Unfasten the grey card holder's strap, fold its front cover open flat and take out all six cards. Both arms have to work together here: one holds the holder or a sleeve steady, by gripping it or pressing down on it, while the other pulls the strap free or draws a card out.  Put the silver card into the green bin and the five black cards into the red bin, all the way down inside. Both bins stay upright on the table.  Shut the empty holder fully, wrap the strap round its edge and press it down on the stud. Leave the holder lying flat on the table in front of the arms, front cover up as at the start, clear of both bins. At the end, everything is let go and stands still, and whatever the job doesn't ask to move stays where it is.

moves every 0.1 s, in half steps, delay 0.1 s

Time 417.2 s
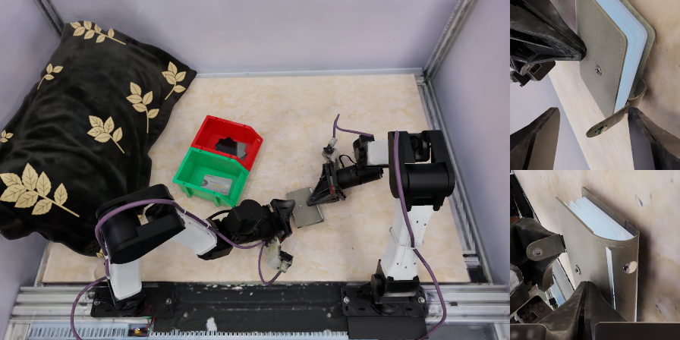C561 R528736355411545494545589502000 L518730347582547533457589483046

R503508499 L535466519501494494500
R503508499 L533470518501494494500
R503506499 L535470519503496490500
R503506499 L526480515502496492500
R503506499 L516502509
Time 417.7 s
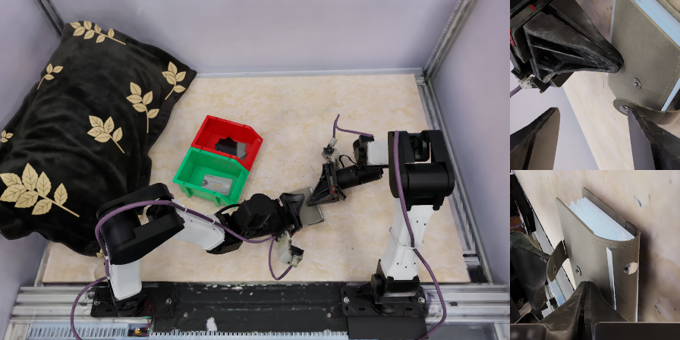C561 R528736355411545494545589501000 L524726350583545534458589484047

R503506499 L514510508
R503506499 L516510509
R503508499 L516512509
R503508499 L511508509
R503506499 L507502508499496497500
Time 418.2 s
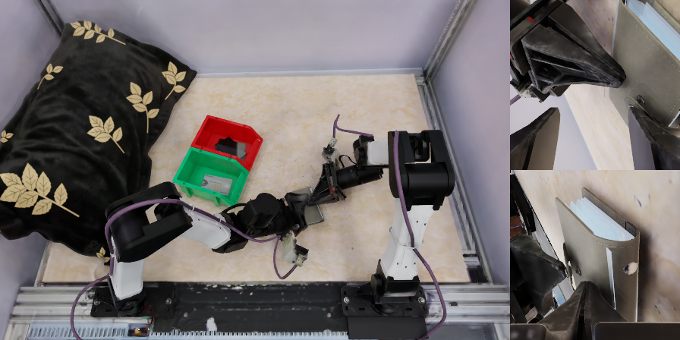C561 R528736355411545494545589501000 L526729350583546533457589484047

R503506499 L504496509500494496500
R503508499 L502494508500494496500
R503508499 L501496507500494496500
R503508499 L500496509500494496500
R503508499 L498498508499494497500
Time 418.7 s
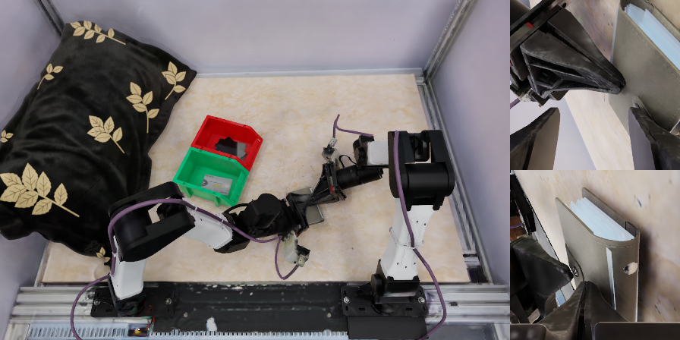C561 R528736355411545494545589501000 L527728350583545533458589484047

R503506499 L498498508
R503508499 L499498506
R503508499 L500498504
R503506499
R503506499
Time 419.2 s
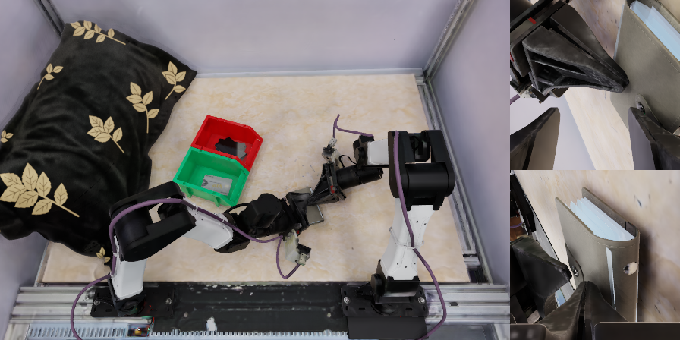C561 R528736355411545494545589501000 L527728351583544535459590483047

R503508499
R503508499
R503508499 L500506500
R503508499 L500512500
R503508499 L500514500
R503508499 L502516501
R503508499 L502514501
R503506499 L502514501
